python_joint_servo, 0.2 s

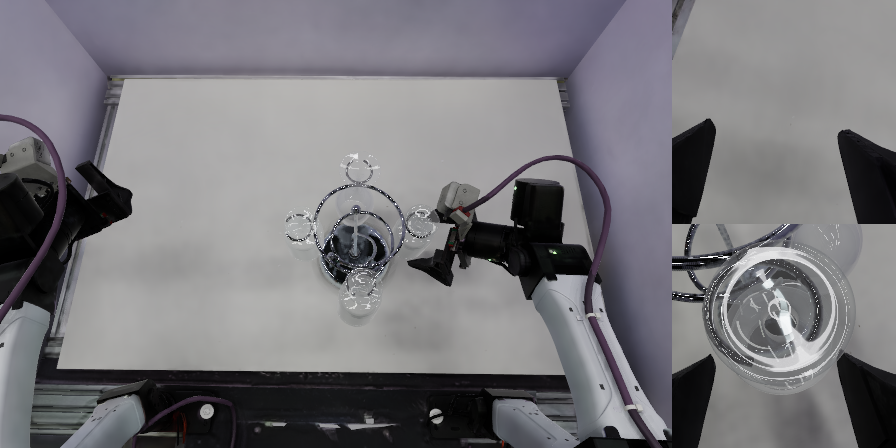R joints -2 76 54 -33 -60 -51, 294 -176 172, 30 86 -41, 94 -34 -2, 86. L joints 15 67 57 -24 5 -13, 343 379 213, 82 13 -56, 30 -93 22, 86. Camera 71 -37 850, 35 2 -94, 2 -100 -1
right.servo_j([-0.029, 1.326, 0.935, -0.576, -1.052, -0.885])
right.gripper.move(0.086)
left.servo_j([0.254, 1.163, 1.002, -0.424, 0.087, -0.222])
left.gripper.move(0.086)

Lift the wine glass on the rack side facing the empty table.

right.servo_j([0.004, 1.378, 0.988, -0.583, -1.073, -0.923])
